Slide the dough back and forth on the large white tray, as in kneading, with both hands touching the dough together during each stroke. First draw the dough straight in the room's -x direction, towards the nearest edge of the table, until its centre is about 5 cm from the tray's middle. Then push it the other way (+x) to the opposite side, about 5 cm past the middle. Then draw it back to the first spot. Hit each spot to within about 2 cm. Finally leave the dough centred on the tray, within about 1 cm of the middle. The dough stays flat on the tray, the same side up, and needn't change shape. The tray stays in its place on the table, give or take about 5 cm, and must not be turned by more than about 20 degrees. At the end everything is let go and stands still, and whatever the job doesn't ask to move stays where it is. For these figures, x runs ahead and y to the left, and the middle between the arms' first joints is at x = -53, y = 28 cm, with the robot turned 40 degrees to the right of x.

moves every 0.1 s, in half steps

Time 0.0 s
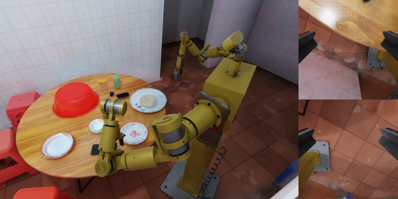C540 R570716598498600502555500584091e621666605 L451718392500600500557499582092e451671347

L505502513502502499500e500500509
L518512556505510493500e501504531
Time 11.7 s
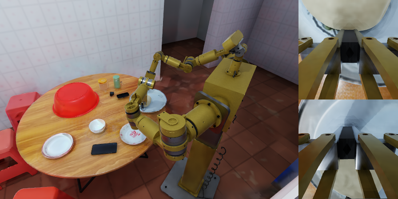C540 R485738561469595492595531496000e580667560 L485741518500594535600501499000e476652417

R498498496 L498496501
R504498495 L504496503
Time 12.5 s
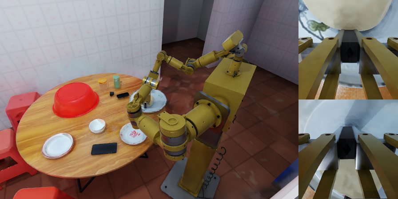C540 R493738561469595492595531497000e585674563 L492741518499594535600501500000e479652419

R528504501 L530498505
R530502500 L530498505
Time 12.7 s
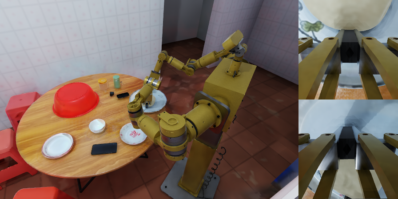C540 R496738562469595492595531497000e587676564 L495741518499594535600501500000e480653420

R528502501 L530498505
R528502501 L530498505
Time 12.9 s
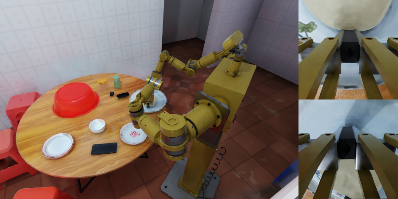C540 R499738562469595492595531497000e589678565 L498741519499594535600501500000e481653420

R528502501 L529498503
R527502499 L527498504
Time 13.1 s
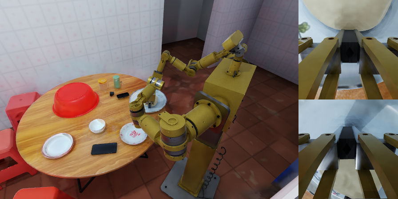C540 R502738562469595492595531497000e591680566 L501741519499594535600501500000e482653421

R527502499 L528498506e510488511
R528502501 L530498505e510486511
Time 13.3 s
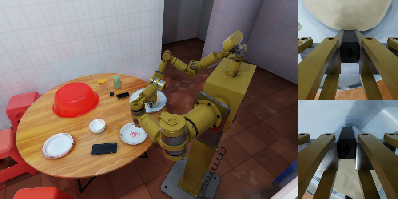C540 R505738562469595492595531497000e593682567 L504741519500594535600501500000e483652422

R530502500 L525496505
R528502501 L528496506
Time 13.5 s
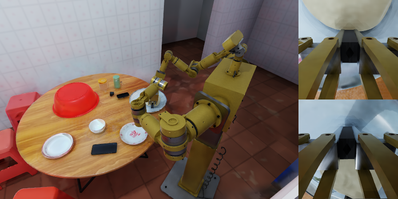C540 R508738562469595492595531497000e595684568 L507741519500594535600501500000e484651423

R519502501 L521496505
R511502499 L511498503
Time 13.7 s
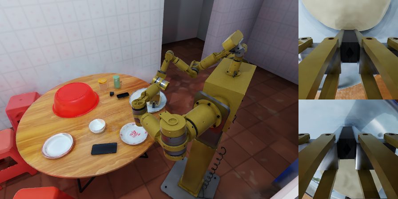C540 R510738563469595492595531497000e596685568 L509741519500594535600501499000e485651423

R501500497 L501498502
R495498498 L496496502
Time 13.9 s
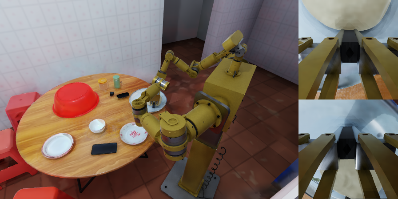C540 R510738563469595492595531496000e597685568 L509741519500594535600501499000e485651423

R484498495 L485496501
R477498494 L475498500
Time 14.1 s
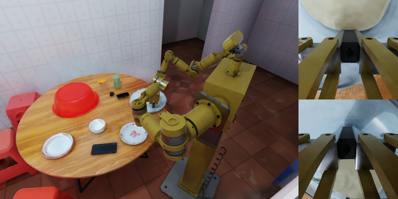C540 R508738563469595492595531496000e595684568 L508741519500594535600501499000e485651423

R476498492 L473498501
R476498492 L476498501e487486498
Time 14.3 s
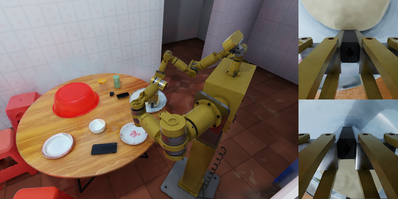C540 R505738562469595492595531496000e594682567 L506741519500594535600500499000e483651422

R481498494 L480498501e489486497
R483498493 L478496500
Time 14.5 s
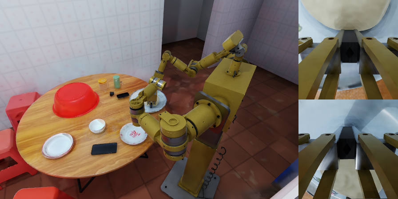C540 R503738562469595492595531496000e592681566 L503741519500594535600501499000e482650422

R483500493 L482496500
R486500494 L483498502
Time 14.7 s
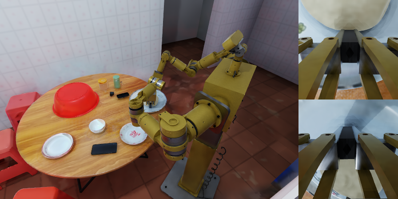C540 R502738562469595492595531496000e591680566 L502741519500594535600501499000e481649421

R486498496 L485498501
R486498496 L487498500
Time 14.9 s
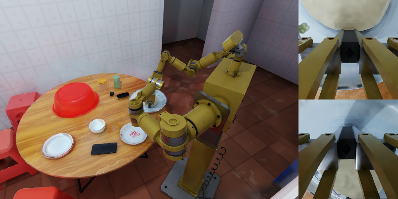C540 R500738562469595492595531496000e590679565 L500741519500594535600501499000e481649421

R488500495 L488498502
R490500494 L489496501
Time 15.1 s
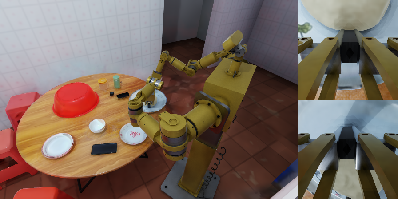C540 R499738562469595492595531496000e589679565 L499741519500594535600501499000e480649421

R490498494 L489496501
R491498496 L490498503
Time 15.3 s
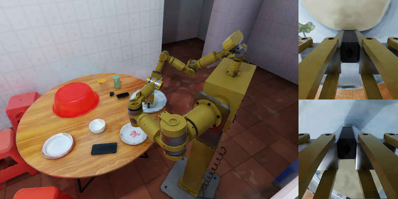C540 R498739562469595492595531496000e589678565 L498741519500594535600501499000e480649421

R494498497 L495498503
R498502496 L497498499
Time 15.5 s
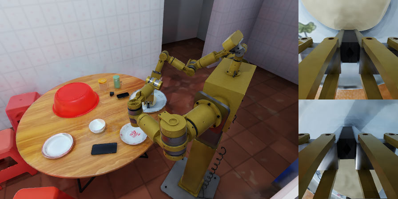C540 R498739562469595492595531496000e588678564 L498741519500594535600501499000e480649420

R499504498 L499498498
L497498499
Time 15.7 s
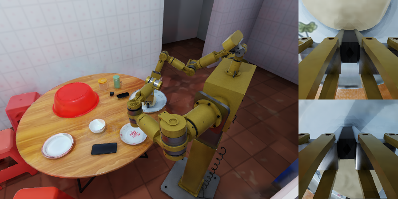C540 R497739562469595492595531496000e588678564 L497741518500594535600501499000e479649420

R500500500 L499500498
R499500503 L501500497
